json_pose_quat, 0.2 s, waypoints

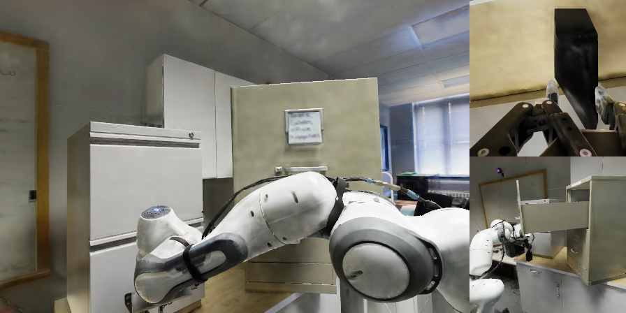R 738 315 114, 38 -7 -92, 16 99 -1, 45. Camera 46 515 552, 80 -60 3, -60 -80 -3
{"arm": {"position": [0.738, 0.315, 0.114], "rotation": [0.197, 0.078, 0.977, -0.020], "gripper": 0.045}}

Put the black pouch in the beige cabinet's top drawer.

{"arm": {"position": [0.754, 0.322, 0.108], "rotation": [0.207, 0.075, 0.975, -0.015], "gripper": 0.044}}
